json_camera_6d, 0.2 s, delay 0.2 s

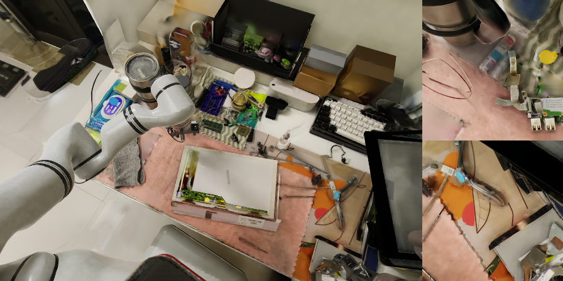R 309 299 525, 4 29 96, 56 79 -26, 40. L -84 -24 759, -2 18 98, 99 -14 4, 49. Camera 752, 0 -38 -92
{"right": {"position": [0.309, 0.299, 0.525], "rotation": [0.830, -0.544, 0.127, 0.557, 0.788, -0.262], "gripper": 0.040}, "left": {"position": [-0.084, -0.024, 0.759], "rotation": [-0.143, -0.973, 0.180, 0.990, -0.137, 0.045], "gripper": 0.049}}

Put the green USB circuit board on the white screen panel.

{"right": {"position": [0.302, 0.307, 0.527], "rotation": [0.843, -0.515, 0.154, 0.537, 0.793, -0.288], "gripper": 0.039}, "left": {"position": [-0.079, -0.023, 0.760], "rotation": [-0.170, -0.967, 0.189, 0.985, -0.164, 0.051], "gripper": 0.049}}
